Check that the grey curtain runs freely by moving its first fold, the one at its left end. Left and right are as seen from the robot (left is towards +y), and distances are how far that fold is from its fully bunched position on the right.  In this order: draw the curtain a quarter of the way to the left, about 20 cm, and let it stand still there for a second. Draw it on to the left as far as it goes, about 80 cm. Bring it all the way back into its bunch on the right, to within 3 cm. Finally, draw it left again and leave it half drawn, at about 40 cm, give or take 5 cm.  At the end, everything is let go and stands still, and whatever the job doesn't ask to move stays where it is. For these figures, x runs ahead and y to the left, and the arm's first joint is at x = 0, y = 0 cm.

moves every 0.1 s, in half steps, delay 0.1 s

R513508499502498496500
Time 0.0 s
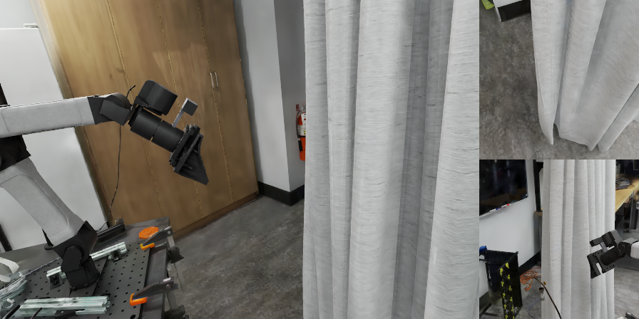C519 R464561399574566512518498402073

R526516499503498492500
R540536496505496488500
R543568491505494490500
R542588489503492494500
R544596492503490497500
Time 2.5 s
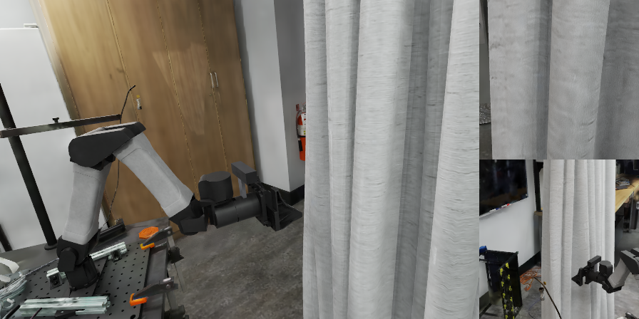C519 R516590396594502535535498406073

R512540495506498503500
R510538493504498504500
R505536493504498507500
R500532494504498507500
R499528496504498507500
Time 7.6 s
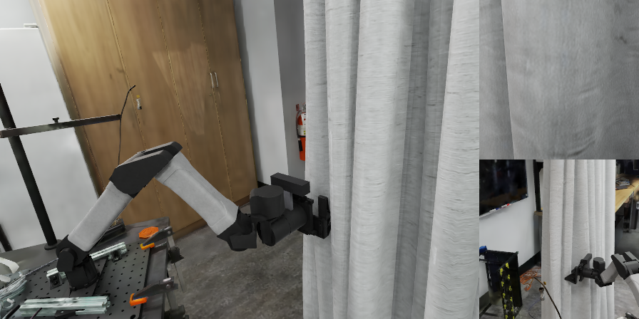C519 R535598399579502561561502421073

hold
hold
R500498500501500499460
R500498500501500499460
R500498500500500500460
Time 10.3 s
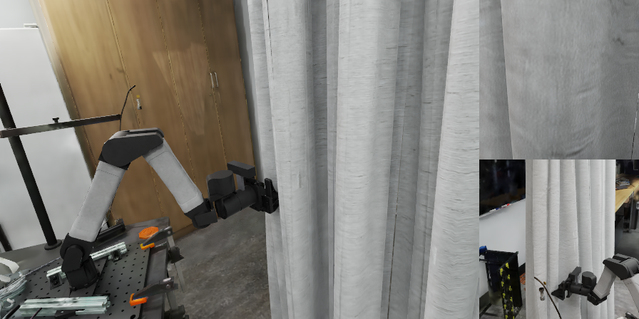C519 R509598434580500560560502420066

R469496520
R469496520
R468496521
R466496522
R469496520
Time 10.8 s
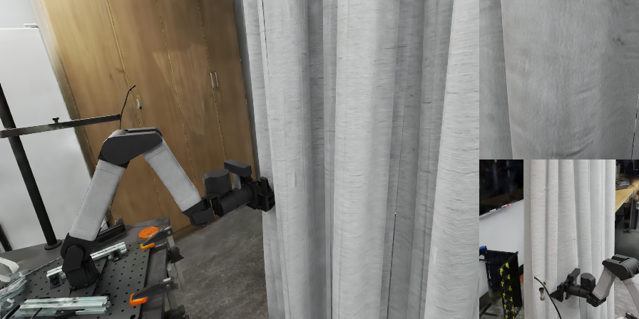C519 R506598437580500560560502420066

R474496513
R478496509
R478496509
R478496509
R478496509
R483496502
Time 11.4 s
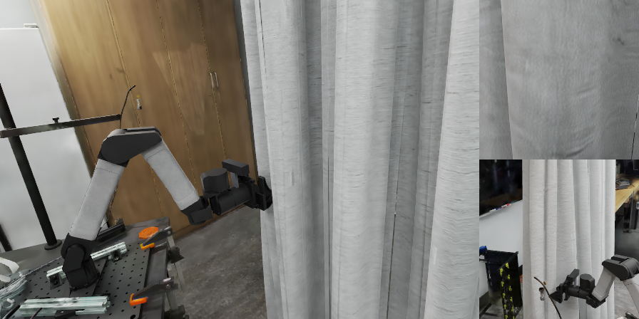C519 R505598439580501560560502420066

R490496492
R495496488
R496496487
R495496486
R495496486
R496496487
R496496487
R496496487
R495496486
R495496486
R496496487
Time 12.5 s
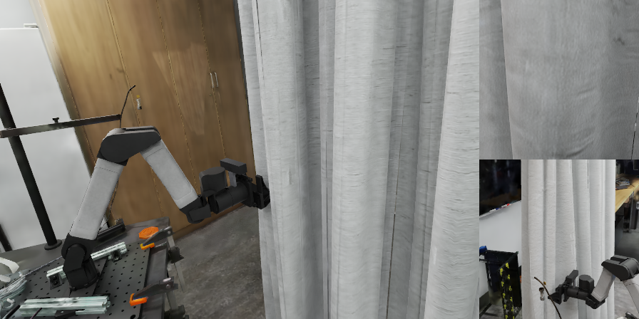C519 R503598441580501560560502420066

R495496486
R495496486
R495496486
R496496487
R496496487
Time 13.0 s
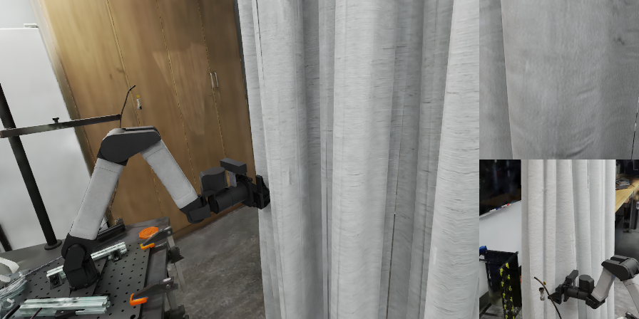C519 R503598441580501560560502420066

R495496486
R495496486
R496496487
R496496487
R495496486
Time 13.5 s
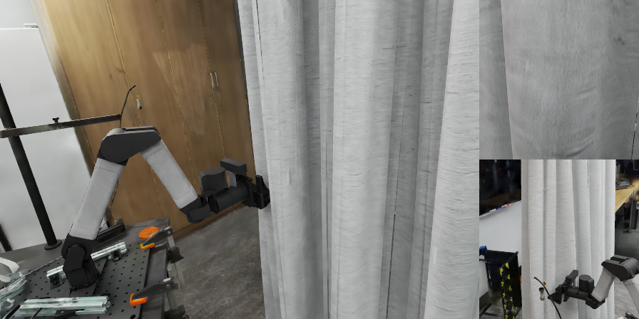C519 R503598441580501560560502420066

R489496494
R484496503
R475496517
R469496528
R461496543
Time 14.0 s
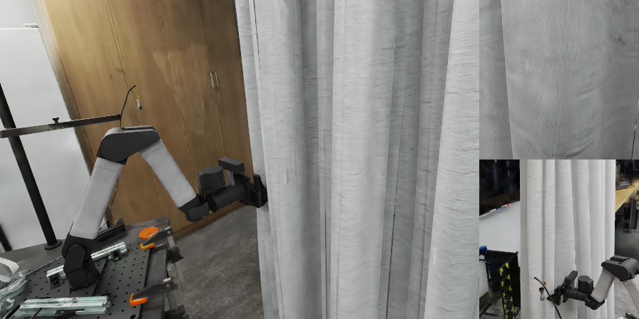C519 R501598444580501560560502420066

R456496553500500500490
R454496560
R454496563500498500490
R454496566
R453496567
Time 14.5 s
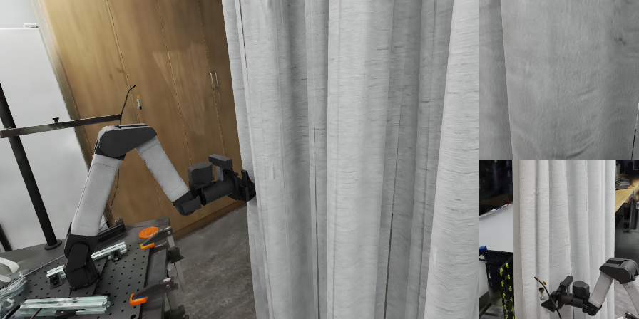C519 R492598455580502561560501420066

R451496571
R449496572
R449496572
R451494571
R451494571
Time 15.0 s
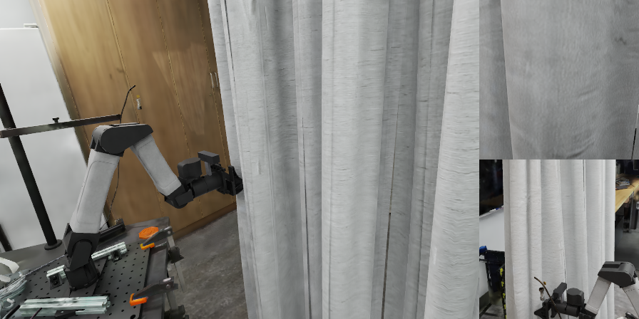C519 R482598469580503561561501420066

R451494571
R449496572
R448496577
R446494578
R445494579
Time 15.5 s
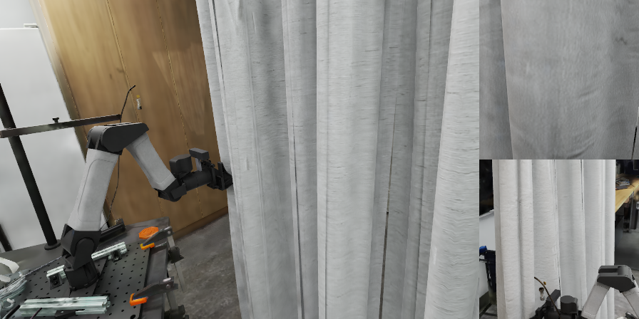C519 R472598482580504561561501420066

R445494579
R445494579
R445494582
R445494582
R443494583
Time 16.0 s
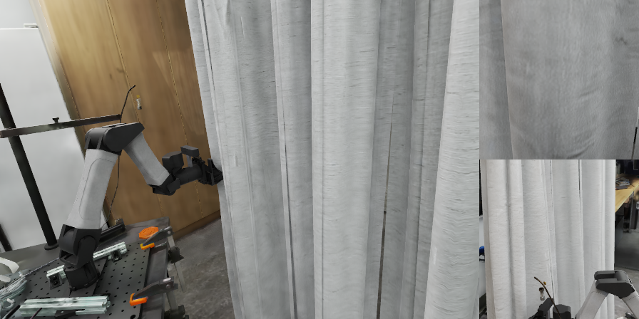C519 R462598496580504561561501420066

R445494582
R443494583
R443494583
R445494585500498494490
R445494585500498494490
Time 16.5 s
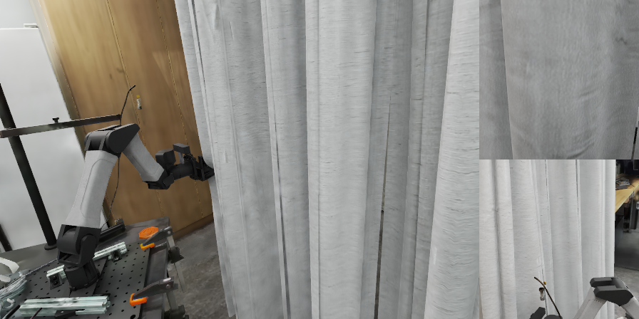C519 R452598510580504561561501420065

R445494585500498494490
R445494585500498494490
R446494584500498494490
R446494584500498494490
R446494584500498494490
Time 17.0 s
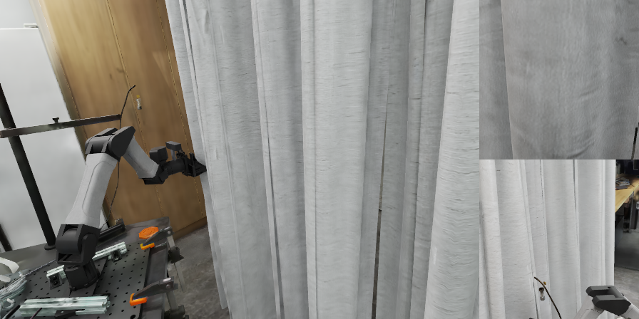C519 R441598525580503561561501420065

R446494584500498494490
R448494582500498494490
R448496579500498494490
R451496577500498494490
R454496574500498494490
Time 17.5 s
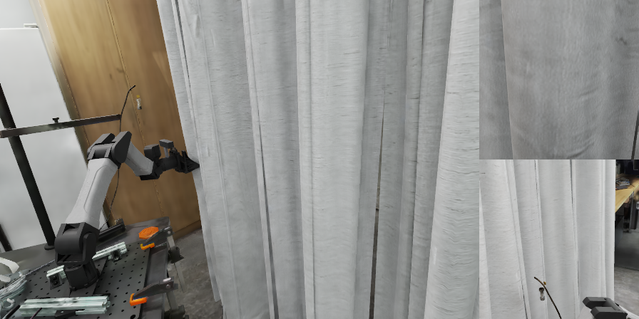C519 R430598539580503560560501420065

R457496569500498494490
R460496566500498494490
R464496559500498494490
R469496552500498494490
R481496539500498494490
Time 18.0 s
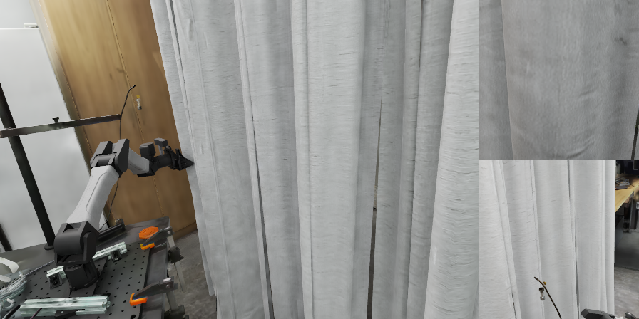C519 R421598551580503560560501420065

R484496533497498494490
R486496532497496494490
R487496530499496496490
R489496526500496494490
R489496526500496494490
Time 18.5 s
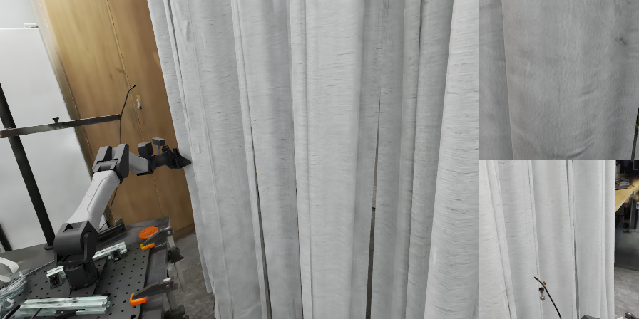C519 R418598556580503560560501420065

R489498526499496496490
R493496522499496496490
R495496521499496496490
R493498522499496496490
R495496518500496494490
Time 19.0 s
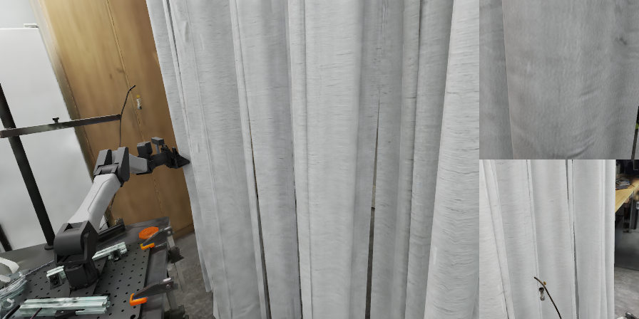C519 R416598558580503560560501420065

R499498514500496494490
R501498513500496494490
R499498511499496493490
R499498511497496494490
R499498511497496494490
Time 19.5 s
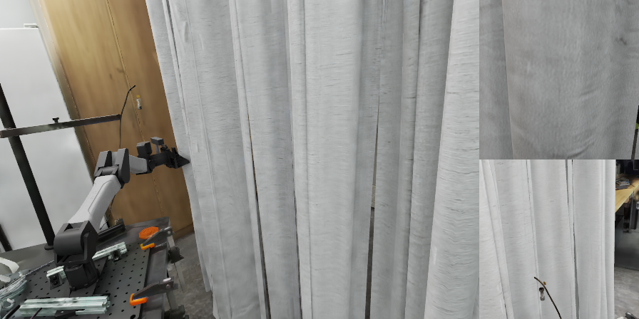C519 R415598559580503560560501420065

R501498510499496496490
R501498510499494496490
R501498510500494497490
R499498511500494497490
R501498510499494499490
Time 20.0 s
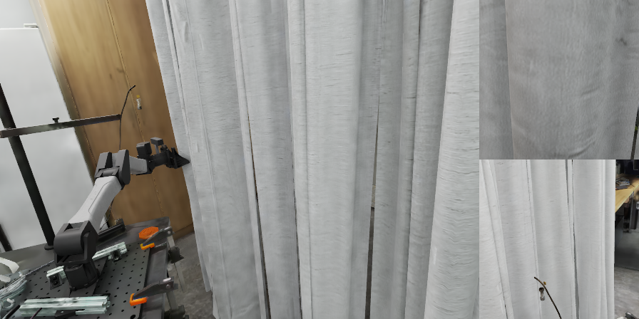C519 R415598559580502559559500420065

R501498510499494499490
R501498510499494499490
R503498506499494499490
R506496503500494497490
R512498495499494499490
R516498488499494499490
R521498478497494500490
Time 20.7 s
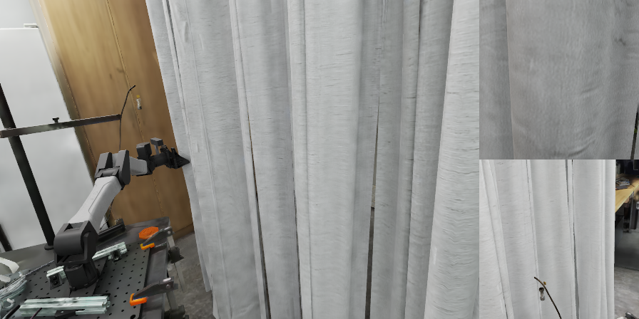C519 R416598559580500559559500420065

R526498472496494501490
R530498468496494501490
R533498462496494501490
R536498457496494501490
R538498452496494501490
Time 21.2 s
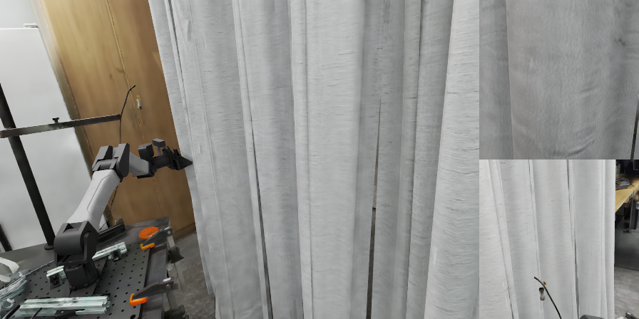C519 R420598552580500559559500420065

R541498447496494501490
R543498443496496501490
R546498437496494501490
R550498430496494501490
R551498428496494501490
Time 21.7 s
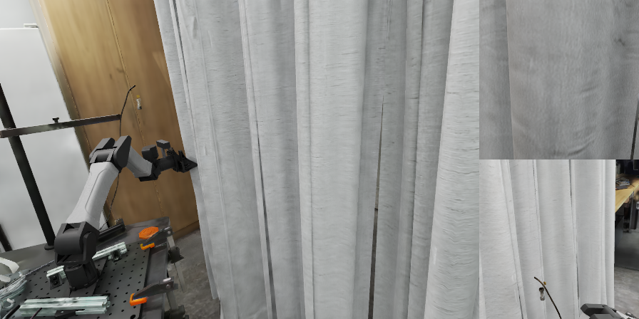C519 R428598541580499559559500420065

R551496428496494501490
R553496428496494501490
R552496426496494501490
R554496425496494501490
R554496425496494501490
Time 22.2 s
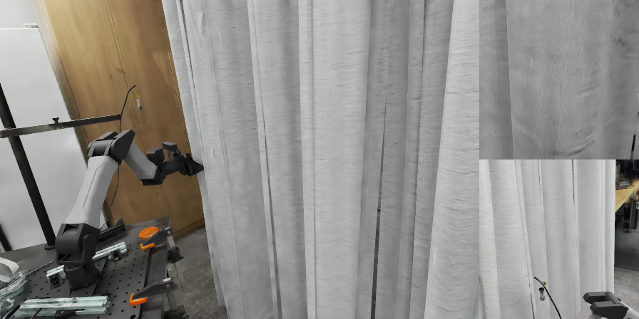C519 R439598527580499559559500420065

R554496425496494501490
R555496424496494501490
R555496424496494501490
R556496422497494503490
R556496422497494503490
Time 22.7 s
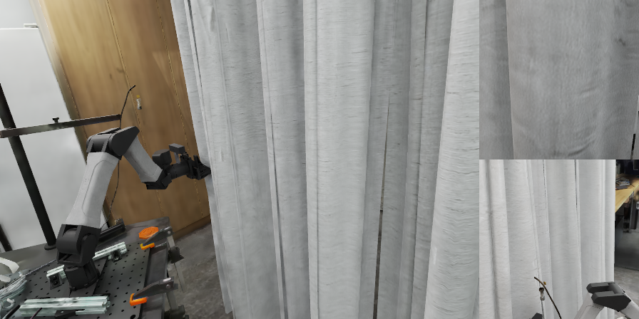C519 R449598513580500559559500420065

R558496421497494503490
R558494421499494501490
R558496421499494501490
R558494421
R559494420
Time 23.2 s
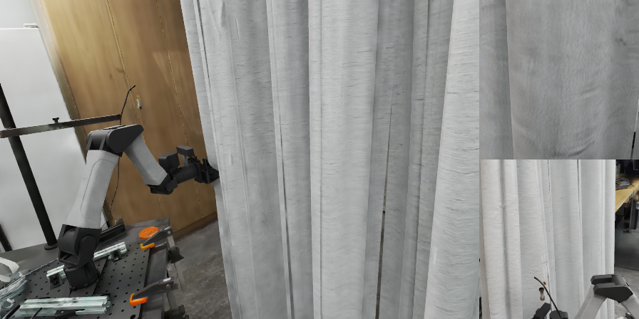C519 R460598499580501559559500420065

R559494420499494501490
R559494420
R559494420
R559494420
R559494420
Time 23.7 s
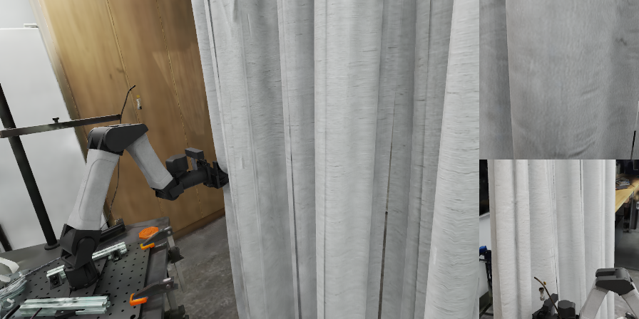C519 R470598485580502559559500420065

R558494421
R558494421500494500490
R556494422
R558494424501494501490
R556494425501494501490
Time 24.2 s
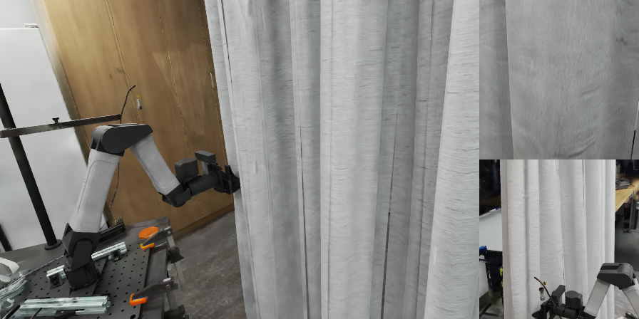C519 R482598470580502559559500420065

R555494426503494500490
R553494428503494500490
R553494431501494501490
R552494432503494500490
R552494432503494500490
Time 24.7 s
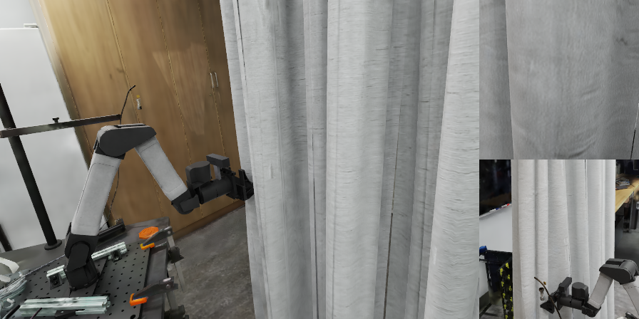C519 R493598455580502559559500420065

R552494432503494500490
R553494431503494500490
R553494431503494500490
R553494431503494500490
R552494432504494502490
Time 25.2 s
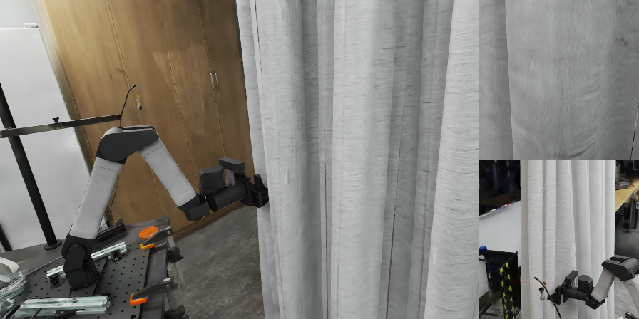C519 R504598440580502559559500420065

R553494433504494502490
R553494433504494502490
R553494433506494500490
R552496435506494500490
R552496435506494500490
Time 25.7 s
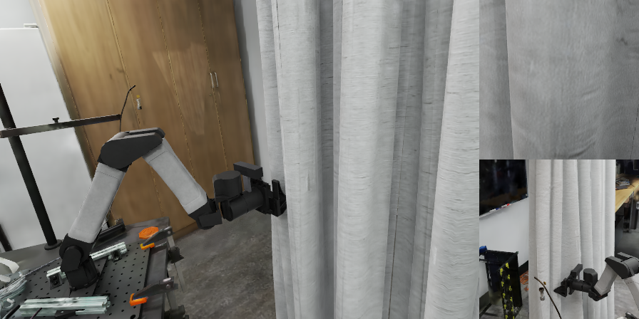C519 R515598425580502559559500420065

R550496436504494502490
R550496436504494502490
R550496436504494502490
R547496442504494502490
R541496450504494502490
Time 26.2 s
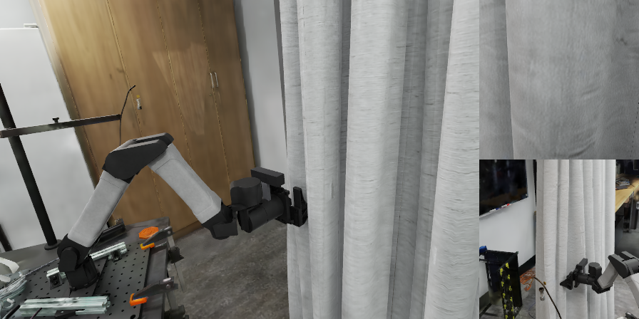C519 R526598411580502559559500420065

R532496458504496502490
R518498475504496502490
R515498478504496502490
R515498478504496502490
R517498477504496502490
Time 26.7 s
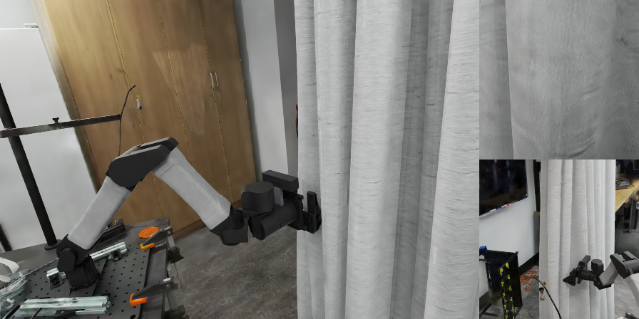C519 R531598403580502559559500420065

R514498479504496502490
R512498484504496502490
R512498484504496502490
R512498484504496502490
R512498484504496502490
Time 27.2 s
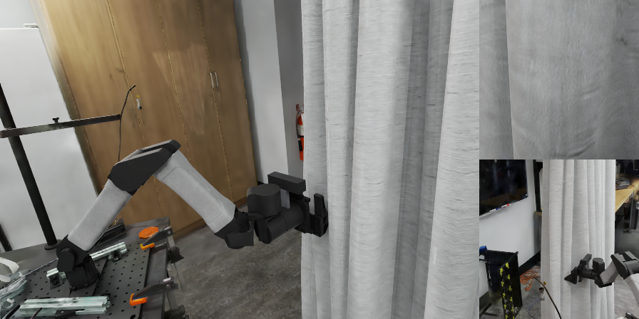C519 R534598399580502559559500420065

R508498488504496502490
R505498493504496502490
R505498493504496502490
R505498493504496502490
R504498496504496502490
R504498496504496502490
R504498496504496502490
R505498493504496502490
R505498493504496502490
R505498493504496502490
R504498496504496502490
R504498496504496502490
R505498493504496502490
R505498493504496502490
R499498501504496502490
R494498511504496502490
R480498526504496502490
R468500539506496503490
R452500560506496503490
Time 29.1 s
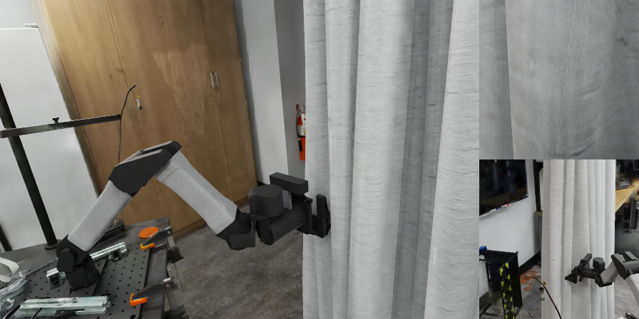C519 R534598399580501560560500420065

R438500575504496504490
R432500583503498506490
R432500583503498506490
R433498581503498506490
R433498581501498504490
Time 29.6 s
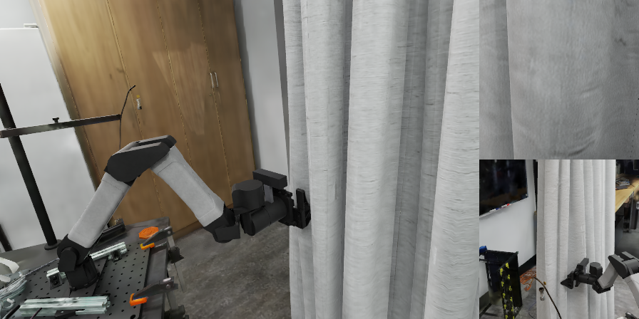C519 R525598412580500560560500420065

R433498581
R433498581
R433498581
R433496581
R433498581
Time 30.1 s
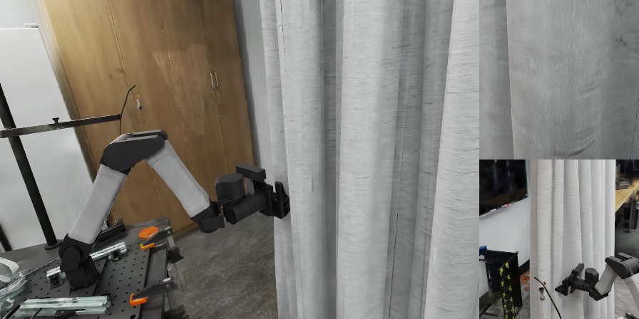C519 R514598426580501560560500420065

R433496581
R433496581
R433496581
R435496580
R435496580
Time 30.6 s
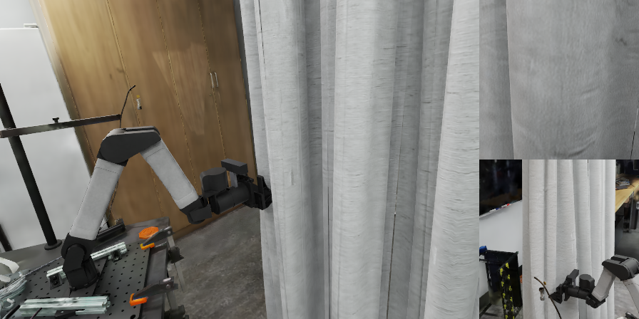C519 R504598440580501560560500420065

R435496580
R435496580
R436496579
R438494577
R438494577
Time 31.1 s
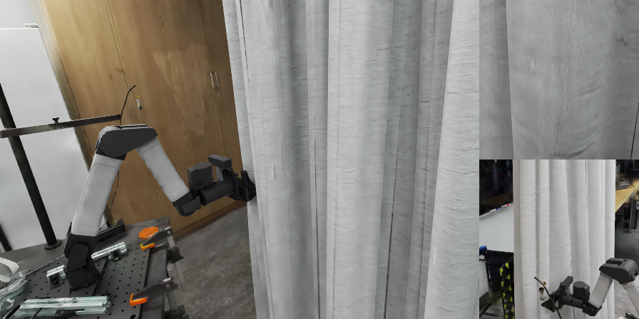C519 R492598455580502560560500420065

R439494576
R442494571
R450494561
R459494550
R474494531
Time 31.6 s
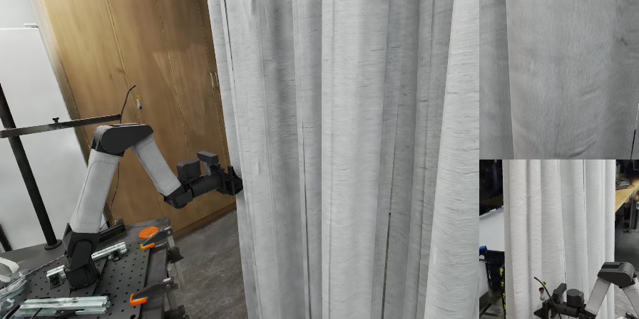C519 R482598469580502559559500420065

R476494527
R477494526
R474494528
R476494527
R479494524
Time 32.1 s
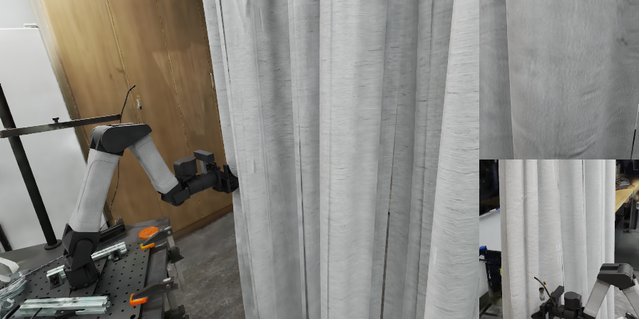C519 R479598474580502559559500420065

R479494522
R480494523
R480494523
R482494519
R485494516
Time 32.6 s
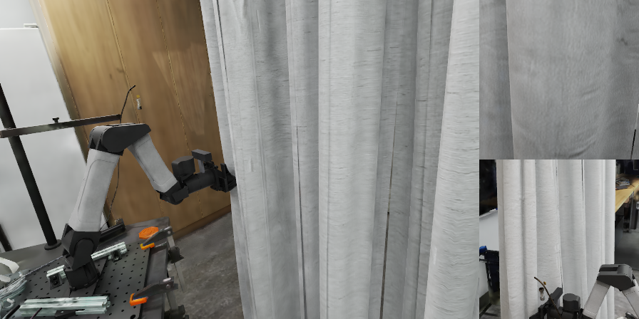C519 R477598476580502559559500420065

R488494511
R490494509
R490494509
R490494509
R490494509
R491494508
R491494508
R491494508
R491494508
R491494508
R491494508
R491494508
R502498496500498500514
R512500484500500500509
R505498479500500500509
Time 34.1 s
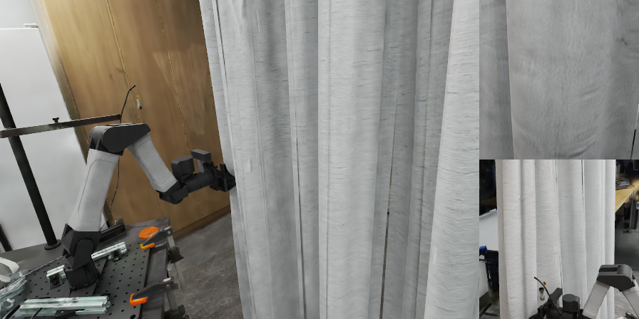C519 R476598477580502560560499420068

R497500476
R483502467
R473502455503502506500
R462496443503504506500
R461490441504504504500
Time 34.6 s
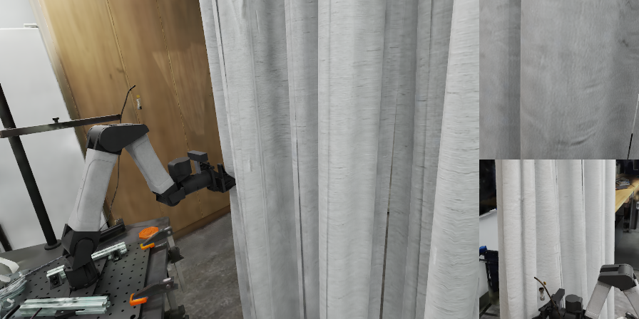C519 R473597475579501562562497421074

R467490446504506507500
R473494452504506507500
R474494456504506507500
R477498459502506509500
R481498464504506507500
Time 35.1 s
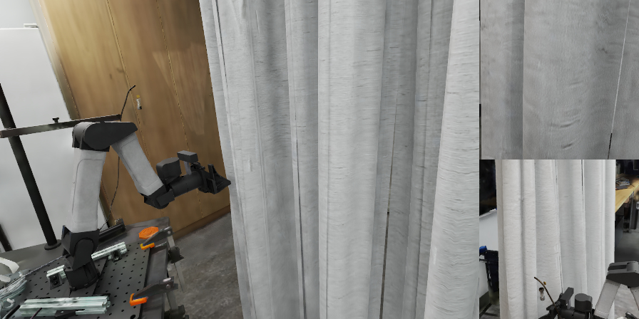C519 R467594468579500562562496421074

R482500468504506507500
R482506468502506509500
R482504468502504509500
R485500468502506509500
R486504470502506509500
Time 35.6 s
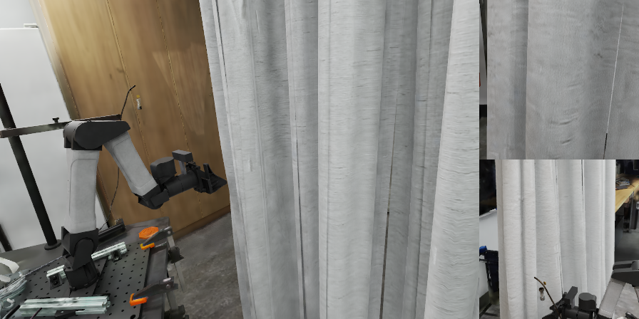C519 R464592466579500562562497422074

R490510474502506509500
R493516477501506510500
R494516478502506509500
R494514478502506509500
R494516478501506510500
